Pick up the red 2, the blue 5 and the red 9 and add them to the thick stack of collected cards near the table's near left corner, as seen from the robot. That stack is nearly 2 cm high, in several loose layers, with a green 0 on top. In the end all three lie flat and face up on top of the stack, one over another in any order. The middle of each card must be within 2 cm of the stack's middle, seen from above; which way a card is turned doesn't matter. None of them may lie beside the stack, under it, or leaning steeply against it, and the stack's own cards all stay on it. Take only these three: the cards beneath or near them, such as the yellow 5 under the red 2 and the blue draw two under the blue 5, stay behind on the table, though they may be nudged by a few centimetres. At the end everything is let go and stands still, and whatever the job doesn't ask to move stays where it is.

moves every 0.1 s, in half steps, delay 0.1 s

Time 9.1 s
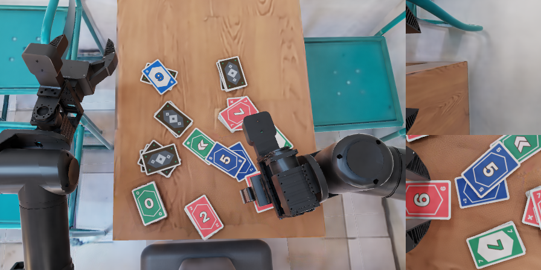C577 R531678261500600500595500531053e613608247 L439659347511529595599499489095e432652205

R433498494e445504554
R433500494e444494556
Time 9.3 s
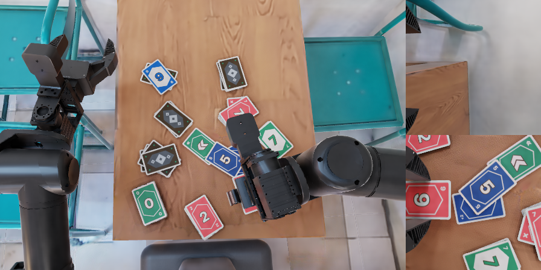C577 R524678260500600500595500532053e607611252 L439659347511529595599499489095e432652205

R436500496500496500500
R435502494
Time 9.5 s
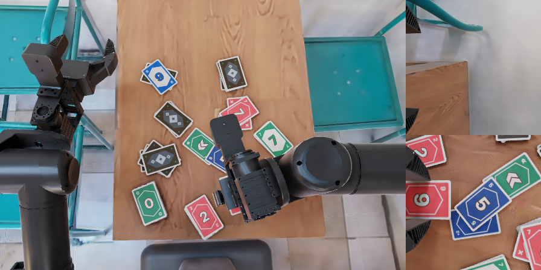C577 R517677259499600500595501532053e602611257 L439659347511529595599499489095e432652205

R436502496
R435502494500498498500e433490545
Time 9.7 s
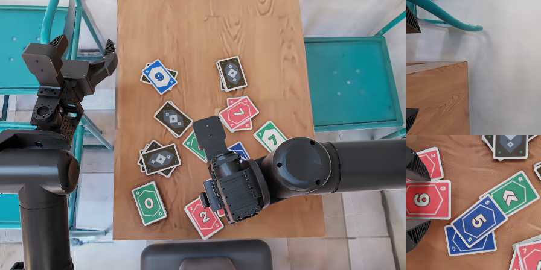C577 R510678259499600499594501533053e595612261 L439659347511529595599499489095e432652205

R435502494e431484545
R436502498502496498500
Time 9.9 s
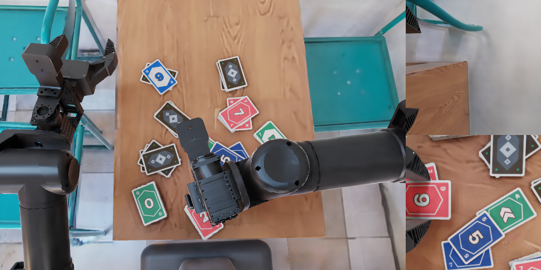C577 R503678258499600499594501534053e588612265 L439659347511529595599499489095e432652205

R436502496
R436502496
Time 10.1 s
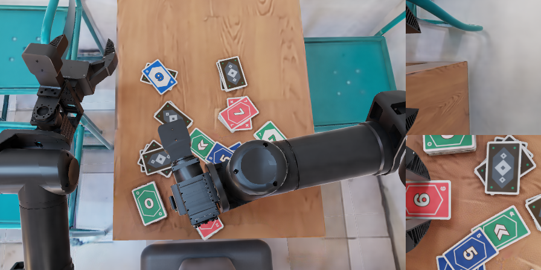C577 R496678257500600500594500535053e581611268 L439659347511529595599499489095e432652205

R435504494500498500500e430476529
R435504494e428464531
